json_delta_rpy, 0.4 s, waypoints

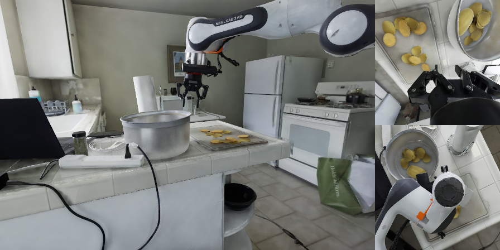R 794 61 150, 14 3 -99, 64 76 12, 58. Camera 219 692 243, 67 -71 -21, -73 -68 -3

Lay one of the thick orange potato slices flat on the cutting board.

{"arm": {"position": {"x": 2.1, "y": -111.3, "z": -98.5}, "rotation": {"roll": -4.9, "pitch": 5.0, "yaw": 23.5}, "grip": 0.67}}
